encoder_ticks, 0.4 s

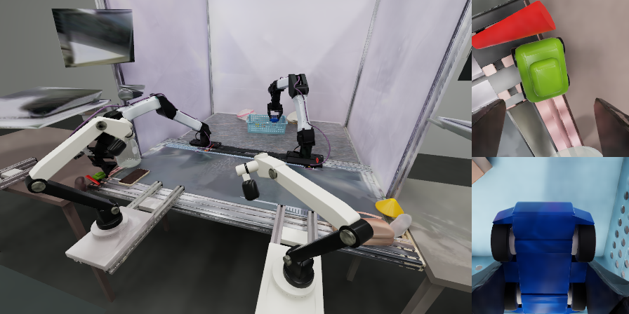R joints 31 123 107 -57 7 20, 392 -74 88, 31 5 -95, 18 -98 1, 58. L joints 154 146 134 -49 15 -14, -496 603 53, -32 44 -84, 34 88 33, 71. Camera -1119 -234 550, 85 25 -46, 29 -96 0
2401,3442,3262,1399,2132,2276,58,3802,3706,3569,1495,2215,1894,71

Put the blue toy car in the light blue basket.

2397,3461,3185,1519,2130,2272,18,3761,3748,3600,1518,2099,1896,72
